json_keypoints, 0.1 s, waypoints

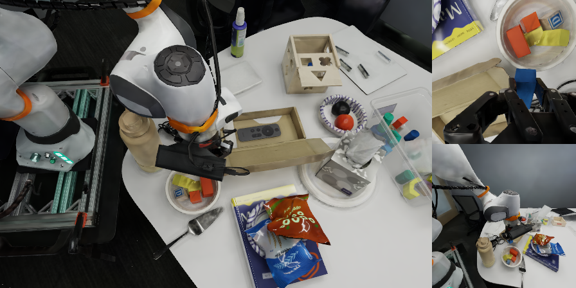R 406 -117 168, 8 4 -100, -94 33 -6, 30. Camera 409 -407 804, 3 45 -89, 100 -6 0
{"arm": {"points": [395.7, -122.2, 287.7, 429.2, -125.1, 169.8, 382.1, -108.5, 166.6]}}

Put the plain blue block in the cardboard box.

{"arm": {"points": [434.5, -81.7, 290.3, 462.0, -84.0, 173.0, 446.0, -72.2, 170.8]}}
